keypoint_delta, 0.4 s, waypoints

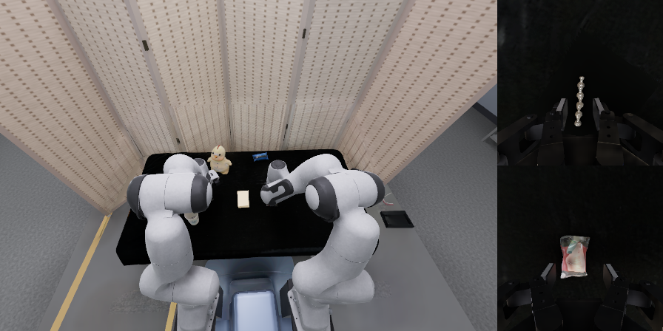R 147 1053 593, 1 100 -1, -5 -1 -100, 58. L -236 1053 608, 0 100 0, 60 0 -80, 32. Camera 1109, 1 78 63, 100 -1 0

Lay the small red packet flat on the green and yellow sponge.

R497506505499499505497499496 L487507492496501494501500508
